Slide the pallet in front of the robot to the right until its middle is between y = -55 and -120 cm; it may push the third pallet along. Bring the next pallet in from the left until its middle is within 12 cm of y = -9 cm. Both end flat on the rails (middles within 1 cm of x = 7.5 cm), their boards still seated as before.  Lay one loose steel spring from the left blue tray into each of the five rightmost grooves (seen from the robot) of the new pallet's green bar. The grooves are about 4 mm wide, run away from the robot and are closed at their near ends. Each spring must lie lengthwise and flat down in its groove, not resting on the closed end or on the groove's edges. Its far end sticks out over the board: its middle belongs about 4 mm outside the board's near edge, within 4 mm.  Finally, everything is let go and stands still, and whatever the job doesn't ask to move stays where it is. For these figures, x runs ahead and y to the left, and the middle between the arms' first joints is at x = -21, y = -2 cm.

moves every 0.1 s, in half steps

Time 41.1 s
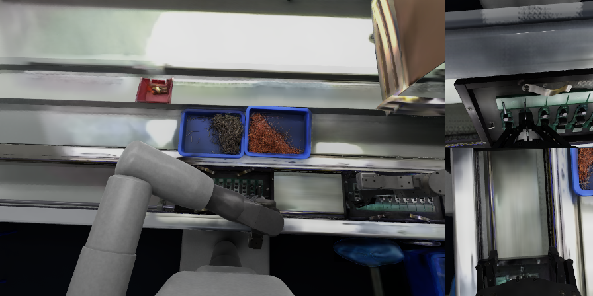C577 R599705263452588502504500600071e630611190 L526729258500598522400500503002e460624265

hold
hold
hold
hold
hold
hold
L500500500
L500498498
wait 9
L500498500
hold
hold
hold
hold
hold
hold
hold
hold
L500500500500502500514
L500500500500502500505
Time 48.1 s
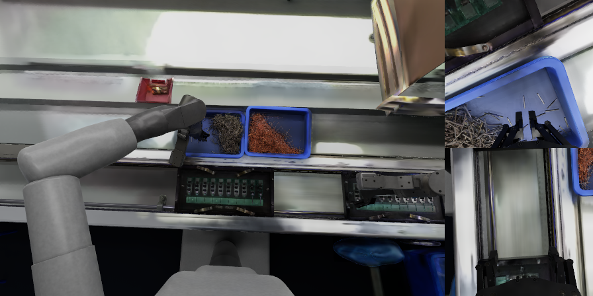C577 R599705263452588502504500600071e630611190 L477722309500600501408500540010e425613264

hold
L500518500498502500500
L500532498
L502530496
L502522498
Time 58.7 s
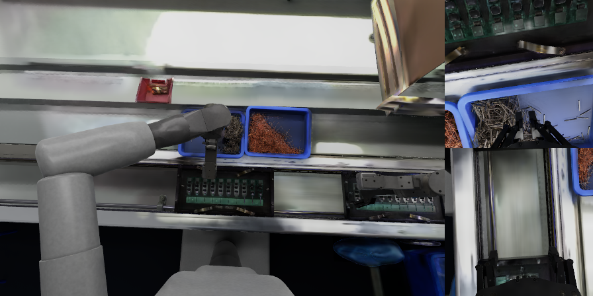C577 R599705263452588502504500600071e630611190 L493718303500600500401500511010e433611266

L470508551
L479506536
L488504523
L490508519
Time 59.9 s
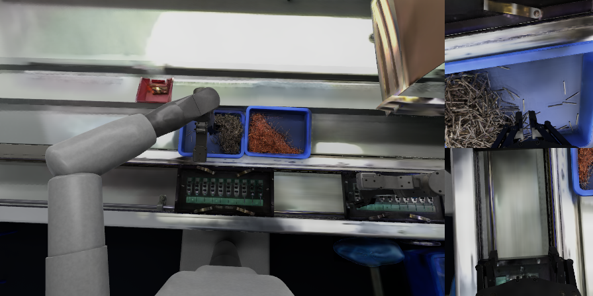C577 R599705263452588502504500600071e630611190 L486722314500600500401500511010e435615266

hold
hold
hold
L502514498500502500500
L502530498
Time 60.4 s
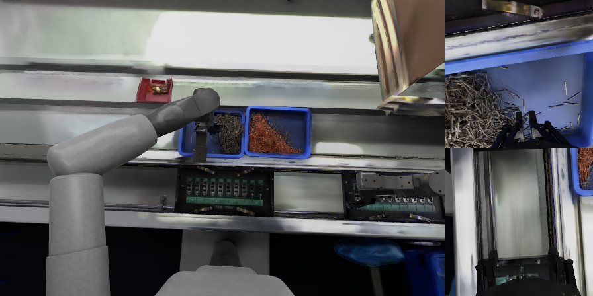C577 R599705263452588502504500600071e630611190 L486723315500600501401500512010e435616266

L500530496
L500520498
L500514502
L500514500
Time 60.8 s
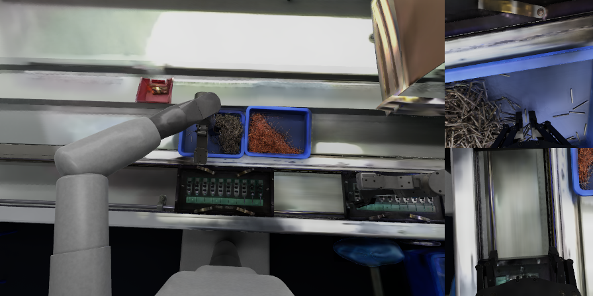C577 R599705263452588502504500600071e630611190 L487728314500600500401500512010e437619266

L500510500
L500506500
L500506500498500500495
L500506498498500500495
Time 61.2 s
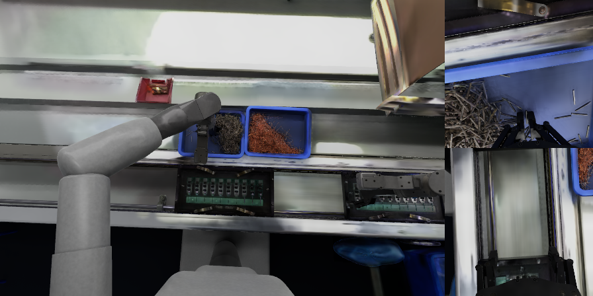C577 R599705263452588502504500600071e630611190 L487729314500600500401500512004e437620266

L498504498500500500495
hold
L498496498
L498490498
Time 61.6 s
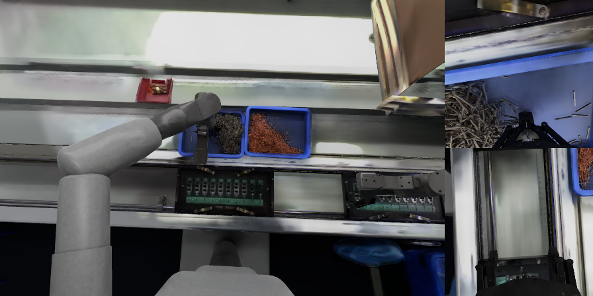C577 R599705263452588502504500600071e630611190 L487729314501600500401501512002e437620266

L498468500500500502508
L498446502
L500458504e482484500
L500482504e488500499
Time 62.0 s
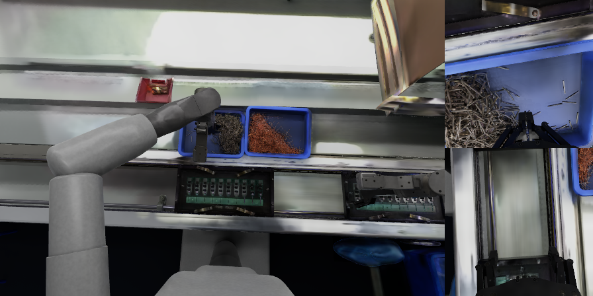C577 R599705263452588502504500600071e630611190 L486722314499600501401499512002e435616266

hold
hold
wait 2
L510488475
L520478448500498500500
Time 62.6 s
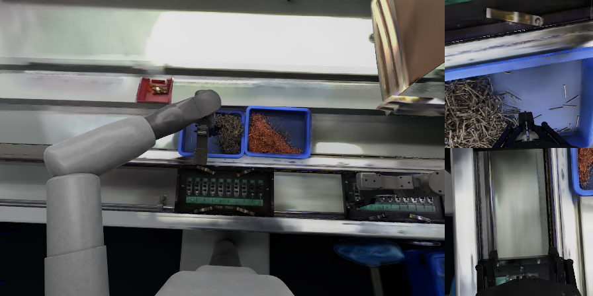C577 R599705263452588502504500600071e630611190 L487721311499600500401499512002e433615266

L520478456
L518482454500498498500
L519486444
L524486432
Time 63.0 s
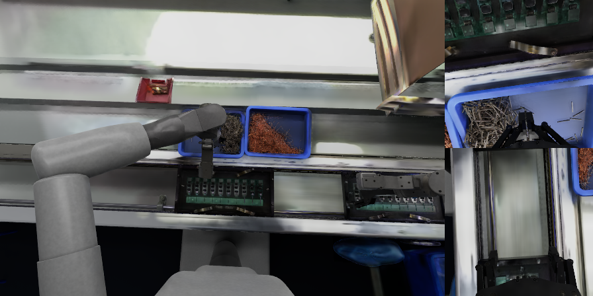C577 R599705263452588502504500600071e630611190 L491718301500600500400500510002e430612265

L524490432500498500500
L524492432
L522496430
L522498432500498500500
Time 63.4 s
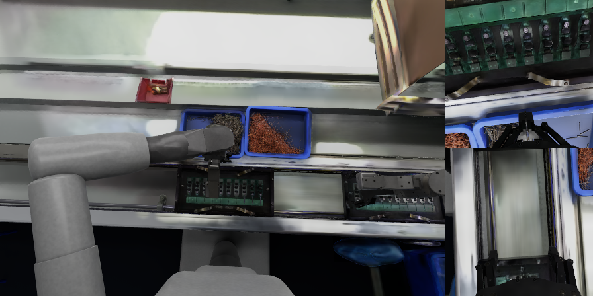C577 R599705263452588502504500600071e630611190 L496717286500600500400500508002e429611265

L522502430
L524504430500498500500
L524510428
L524512428498498498500
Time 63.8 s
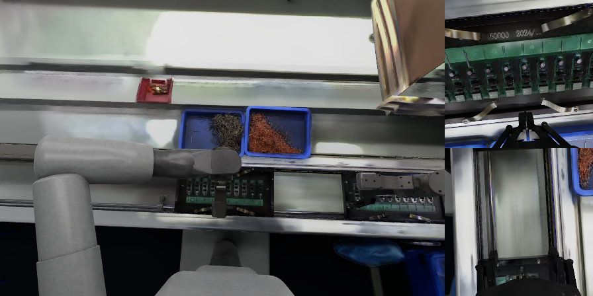C577 R599705263452588502504500600071e630611190 L500719273500600501400500506002e431612265

L522514428
L525520434
L527524443500500500500e539510507
L522524454e539508505
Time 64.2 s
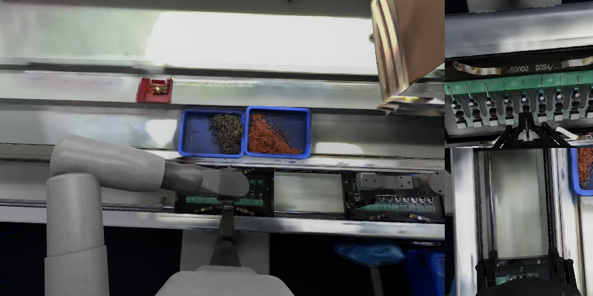C577 R599705263452588502504500600071e630611190 L505722262501600500400501504002e435615266

L517518464
L510512477
L511514485
L511518491
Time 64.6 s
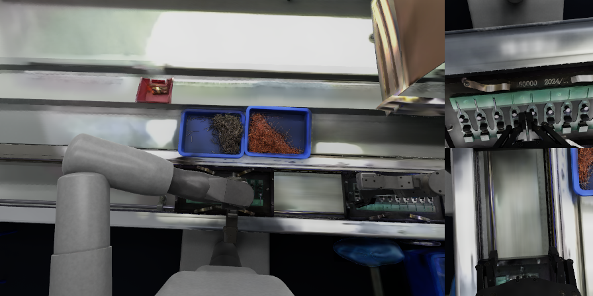C577 R599705263452588502504500600071e630611190 L508725256500600500400500505002e439617267

L511518493
L510514495500498502500
L508512497
L508512495
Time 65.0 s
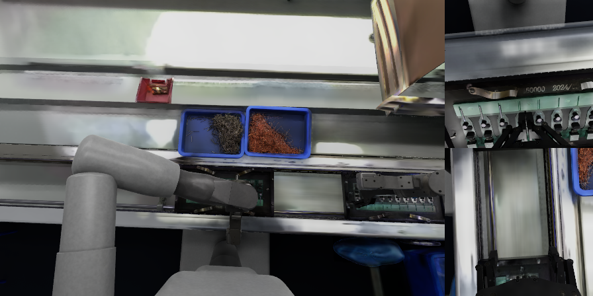C577 R599705263452588502504500600071e630611190 L510727255500600500400500504002e442619267

L508514495
L506512498
L502506500
hold
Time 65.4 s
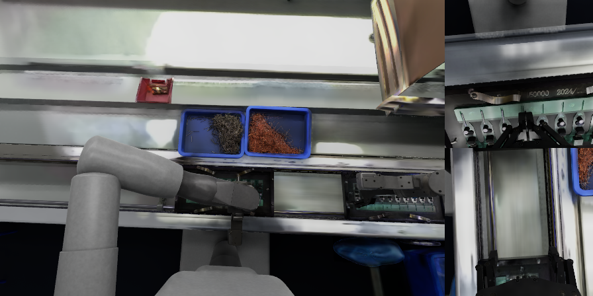C577 R599705263452588502504500600071e630611190 L511729255500600500400500504002e443620267

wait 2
L504506502
L508508501
L504506500
hold
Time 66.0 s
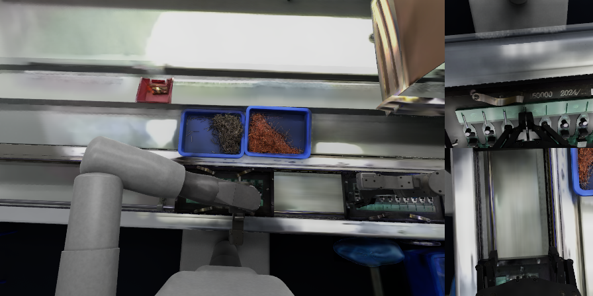C577 R599705263452588502504500600071e630611190 L512730255500600500400500504002e444621266

hold
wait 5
L500500502500500500514
L500500502500500500505
hold
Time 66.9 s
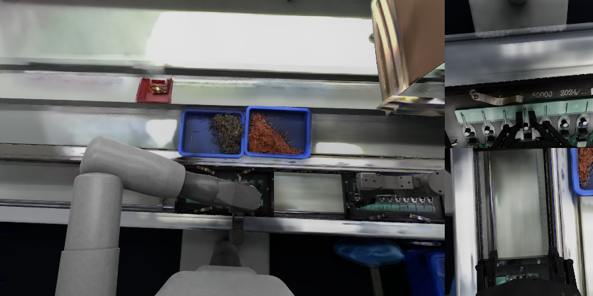C577 R599705263452588502504500600071e630611190 L512730255500600500400500504007e444621267

hold
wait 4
L500492500
L498484502
L486462521500498498505
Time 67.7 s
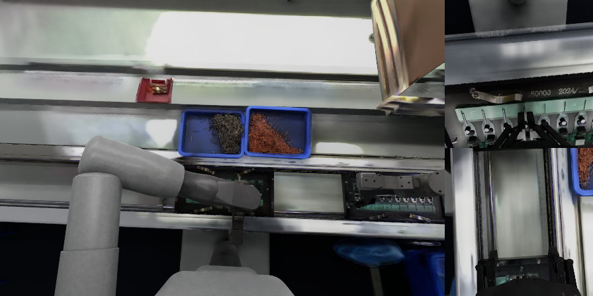C577 R599705263452588502504500600071e630611190 L511728255500600500400500504004e443619266

L473444538500496498505
L462448553
L463460555
L459468558500496500500
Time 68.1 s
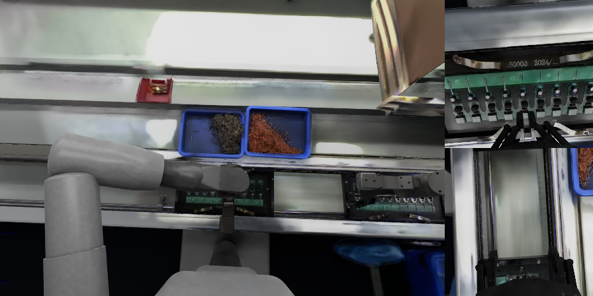C577 R599705263452588502504500600071e630611190 L504720265500600499400500503007e434613266

L475478538
L473488542
L466494549502498500500e479480494
L453496566502494502500e475478492
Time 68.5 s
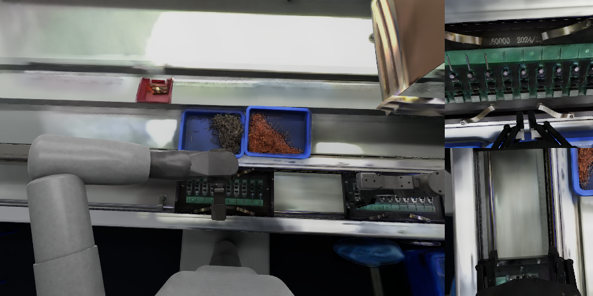C577 R599705263452588502504500600071e630611190 L497718274500600499400500501007e429609265

L469496541
L471498543
L464498549
L451498566502494500500
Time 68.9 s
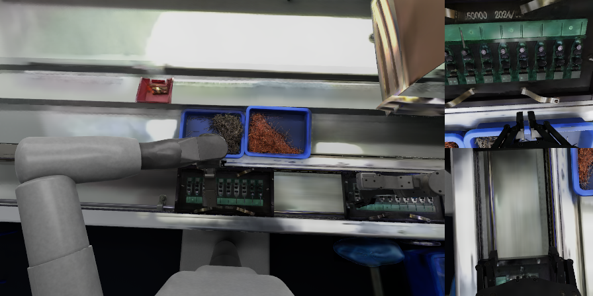C577 R599705263452588502504500600071e630611190 L490718283500600499400500500007e425608264

L469498543
L469498541
L464498549
L451498566502496500500
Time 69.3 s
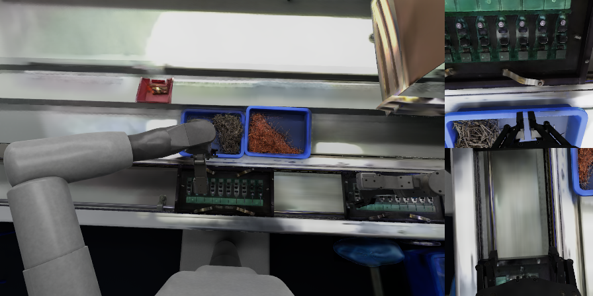C577 R599705263452588502504500600071e630611190 L483718292500600499400500499007e422608263

L469498543
L471502541502496500500
L469506543
L464508547500496502500
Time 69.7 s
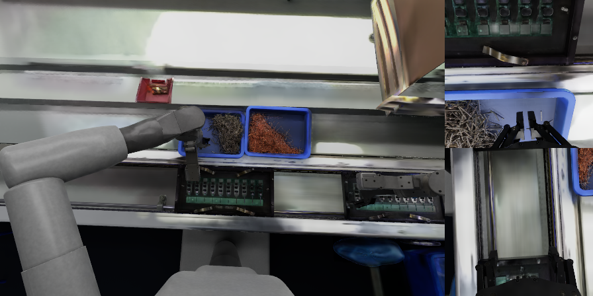C577 R599705263452588502504500600071e630611190 L477718301500600500400500497007e420608262

L471508537
L484504523e494514499
L487508517e494516499
L489508515
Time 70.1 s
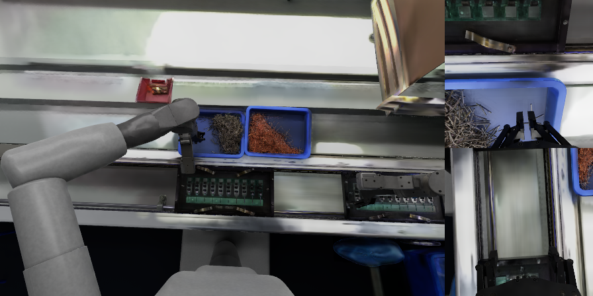C577 R599705263452588502504500600071e630611190 L473720306499600500400499496007e420611262

L489508515
L493506513
L493506513
L493506511
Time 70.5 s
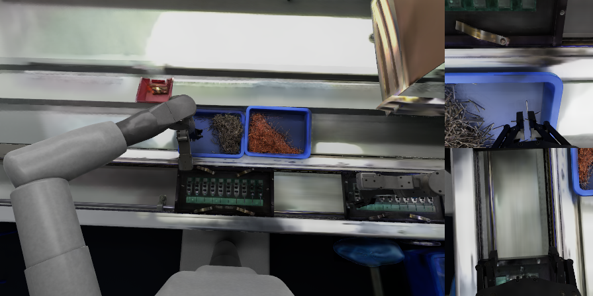C577 R599705263452588502504500600071e630611190 L471721308500600500400500496007e420612262

L493506511
L495506508
L499504506
hold
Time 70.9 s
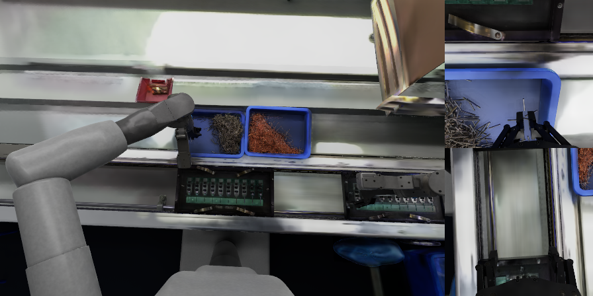C577 R599705263452588502504500600071e630611190 L470722310500600500400500496007e421613262

hold
hold
L501514494500496500500
L503530488
L501530488
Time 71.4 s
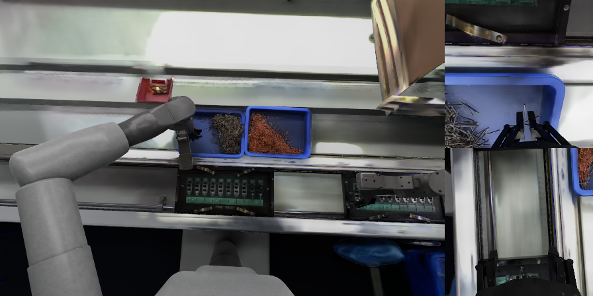C577 R599705263452588502504500600071e630611190 L470726309500600500400500494007e421614263

L501522492500498500500
L500514498
L500514498
L500510500
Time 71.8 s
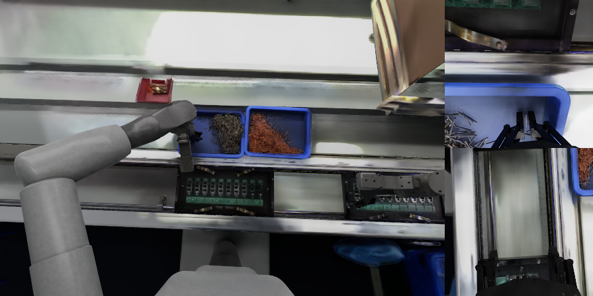C577 R599705263452588502504500600071e630611190 L470729308500600500400500493007e421616263

L500506500
L500504500500500500495
L500504500500500500495
hold
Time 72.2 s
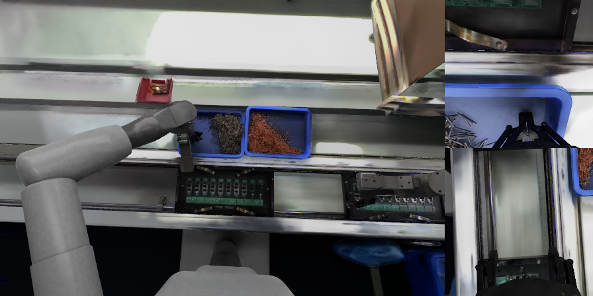C577 R599705263452588502504500600071e630611190 L471729308500600500400500493002e421616263

hold
L500496500
L500490500
L500466500
L500446502
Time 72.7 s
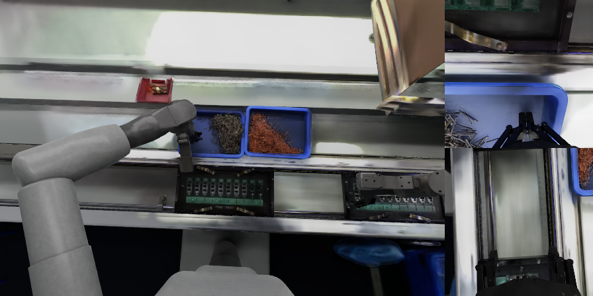C577 R599705263452588502504500600071e630611190 L470726308499600500400499493002e421615262

L502458504
L502482504
L500496500
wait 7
L514488475
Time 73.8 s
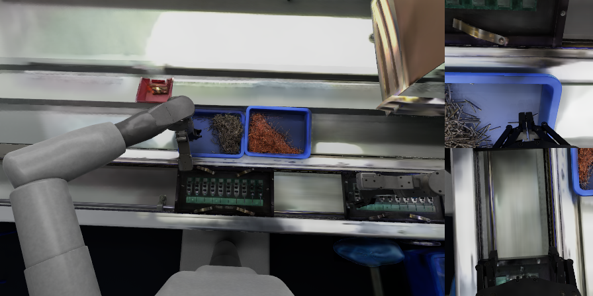C577 R599705263452588502504500600071e630611190 L471722307500600500400500493002e419612262

L528478451500502500500
L527480460
L527486458500504498500
L530488447500504500500
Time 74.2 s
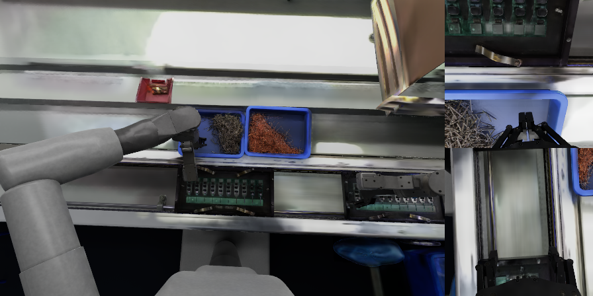C577 R599705263452588502504500600071e630611190 L476718298500600500400500495002e418609261

L535488435
L535492437500504500500
L535496435500506500500
L533498435
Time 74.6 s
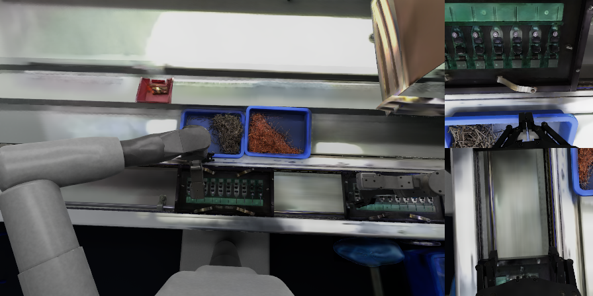C577 R599705263452588502504500600071e630611190 L482717285500600500400500497002e418608261

L535502435500504500500e506508503
L534506433500506500500
L536508431498506498500
L534512431
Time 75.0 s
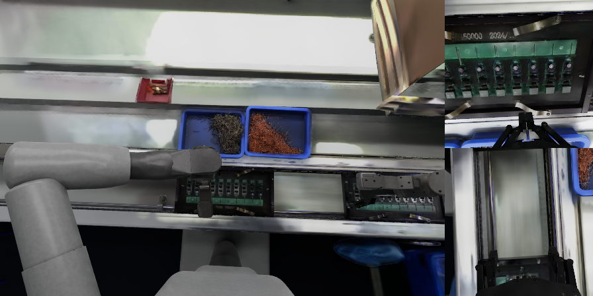C577 R599705263452588502504500600071e630611190 L488717274500600501400500499002e420610262

L534514433500504500500
L534516433498506500500
L535522439498506500500
L534526451
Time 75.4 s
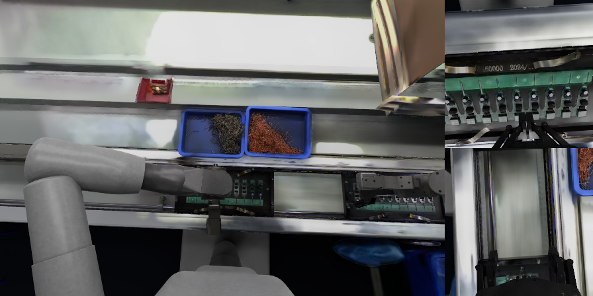C577 R599705263452588502504500600071e630611190 L496721261500600500400500502002e426613264

L529524457e543512510
L523520466500504500500e537506509
L512514479
L511516487
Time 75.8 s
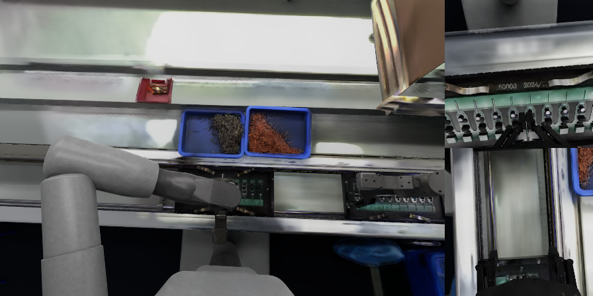C577 R599705263452588502504500600071e630611190 L500724256500600500400500504002e432615266

L513518489
L513518493
L510516495
L508516495
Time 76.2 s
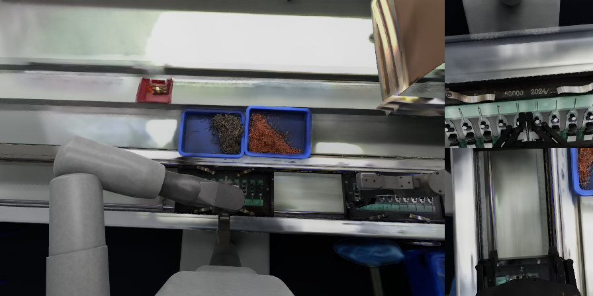C577 R599705263452588502504500600071e630611190 L502727254500600500400500504002e435617266

L510516495
L510514495
L508512497
L504508498
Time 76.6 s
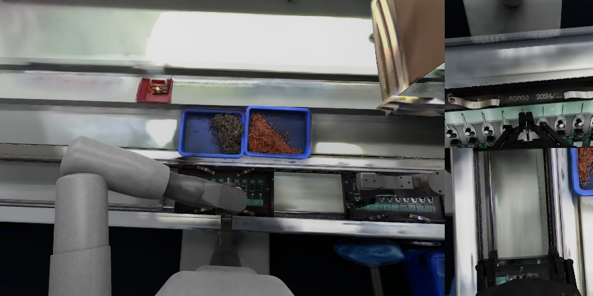C577 R599705263452588502504500600071e630611190 L504729254500600500400500504002e437619266

L500504500
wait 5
L504504500
L508508499
L506506499
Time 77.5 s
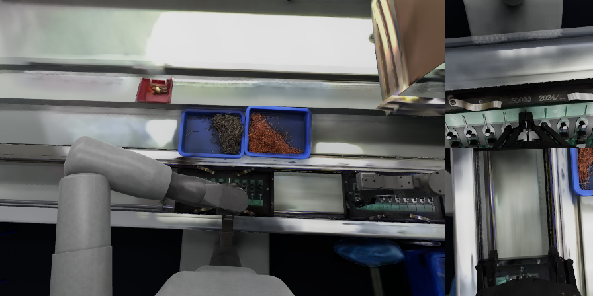C577 R599705263452588502504500600071e630611190 L504730253500600500400500504002e437620266

hold
hold
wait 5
L500500500500500500506
L500500500500500500506
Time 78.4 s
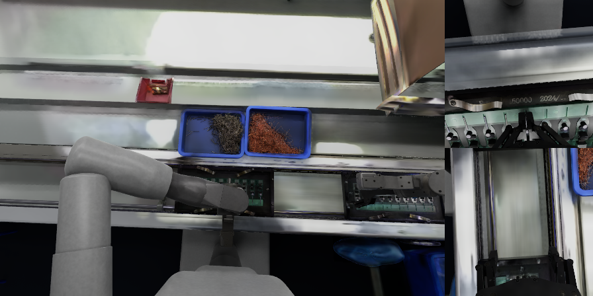C577 R599705263452588502504500600071e630611190 L505730254500600500400500504002e438620266

L500500500500500500505
hold
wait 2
L498492500
L498484500
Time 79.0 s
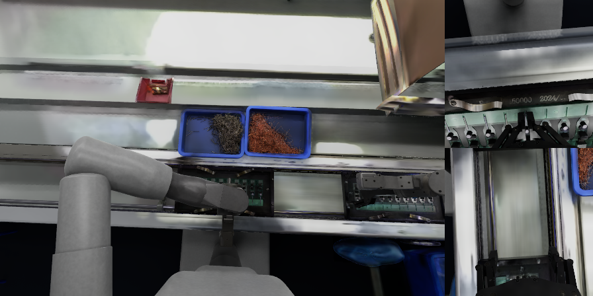C577 R599705263452588502504500600071e630611190 L504730253500600500400500504004e437619266

L478462502500500500540
L460446505500500500540
L445450509500500500540
L447464509500500500538
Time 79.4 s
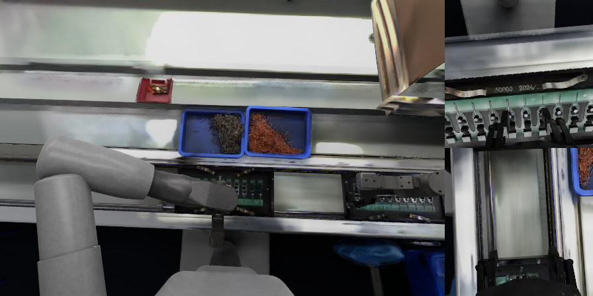C577 R599705263452588502504500600071e630611190 L496721254500600500400500504053e429613265

L451474508500500500526
L458480506500500500513
L472488504
L478490504
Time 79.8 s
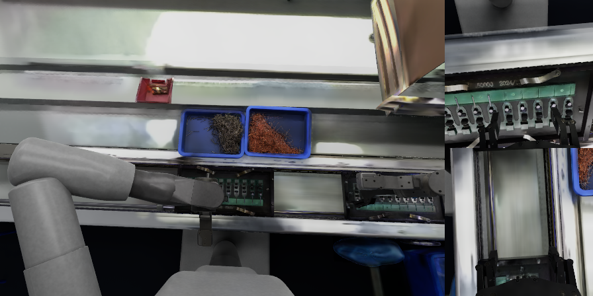C577 R599705263452588502504500600071e630611190 L489718255500600500400500504072e421609262

L480490504e483480493
L480490504e485480493
L482490502
L484492501
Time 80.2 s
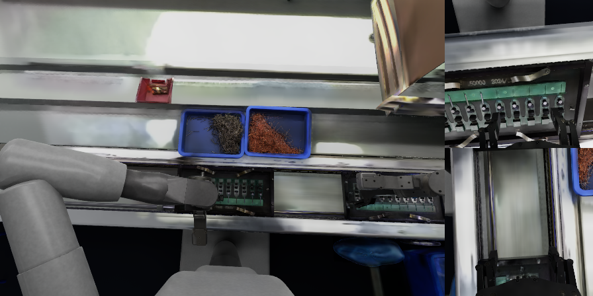C577 R599705263452588502504500600071e630611190 L486717256500600500400500504072e418606261

L486494501
L486494501
L488492501
L492494501
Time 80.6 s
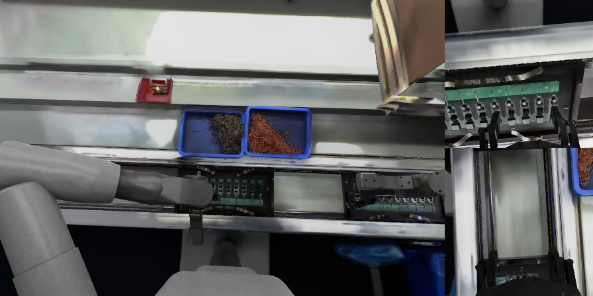C577 R599705263452588502504500600071e630611190 L483716256500600500400500504072e416605260

L496498500
hold
hold
hold
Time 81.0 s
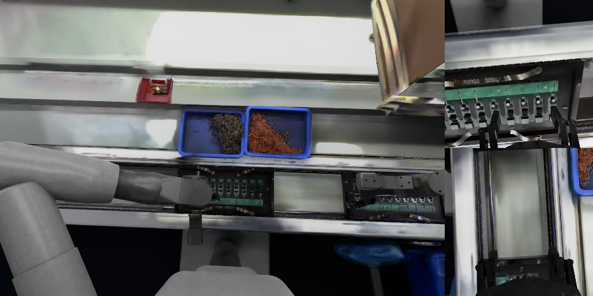C577 R599705263452588502504500600071e630611190 L483716256500600500400500504072e416605260

hold
hold
hold
hold
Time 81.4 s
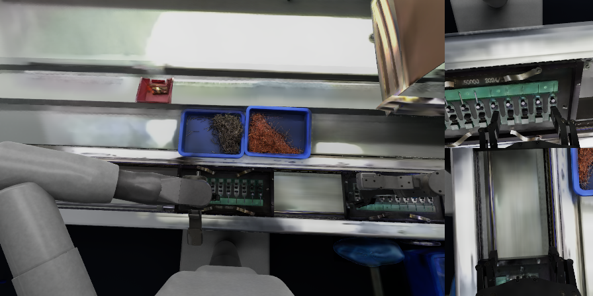C577 R599705263452588502504500600071e630611190 L483716256500600500400500504072e415605260

hold
hold
hold
hold
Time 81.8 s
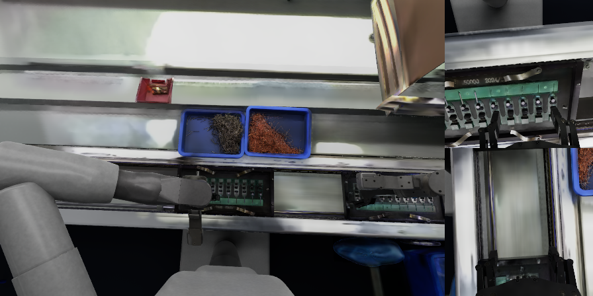C577 R599705263452588502504500600071e630611190 L483716256500600500400500504072e415605260

done
